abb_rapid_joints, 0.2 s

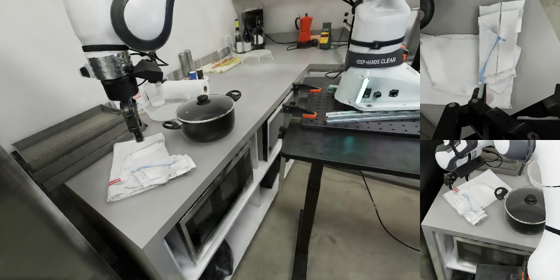R joints 25 38 12 -100 -15 138 -1, 543 396 192, 3 -1 -100, -72 69 -3, 84. Camera 112 721 459, 45 -70 -55, -88 -43 -17
MoveAbsJ [25.1,38.0,12.4,-100.0,-14.6,138.0,-0.5], vmax, fine, tool0;
g_MoveTo 83.6;

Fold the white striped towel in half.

MoveAbsJ [23.2,36.3,14.1,-102.1,-12.7,137.0,-2.1], vmax, fine, tool0;
g_MoveTo 84.3;
